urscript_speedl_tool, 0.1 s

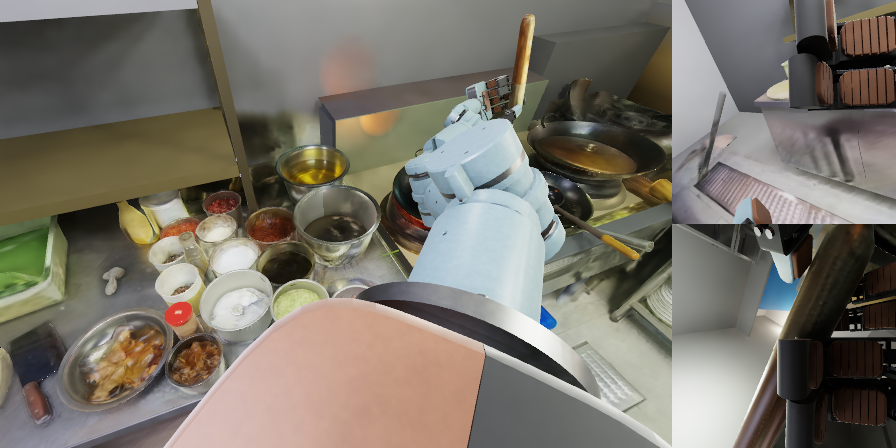R 527 375 896, 82 -38 -44, -39 19 -90, 27, tips -73 -79 102, -77 -118 114, -53 -126 111, -14 -79 55, 6 -92 54. L -504 703 -211, -89 46 8, 13 9 99, 147, tips -81 47 121, -118 210 87, -92 222 82, -12 82 61, 8 92 53. Base. Head -62 43. Camera 855, 0 69 73, 100 0 0

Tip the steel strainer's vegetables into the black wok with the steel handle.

speedl(in_tool([0.009, -0.002, 0.005, 0.06, 0.13, -0.01]), a=5) # right
rq_move(255) # right
set_thumb([0.000, 0.000, 0.000]) # right
set_index([0.000, 0.000, 0.000]) # right
set_middle([0.000, 0.000, 0.000]) # right
set_ring([0.000, 0.000, 0.000]) # right
set_little([0.000, 0.000, 0.000]) # right
speedl(in_tool([0.000, 0.000, 0.000, 0.00, 0.00, 0.00]), a=5) # left
rq_move(1) # left
set_thumb([0.000, 0.000, 0.000]) # left
set_index([0.000, 0.000, 0.000]) # left
set_middle([0.000, 0.000, 0.000]) # left
set_ring([0.000, 0.000, 0.000]) # left
set_little([0.000, 0.000, 0.000]) # left
set_base([0.000, 0.000, 0.00])
set_head([0.00, 0.00])
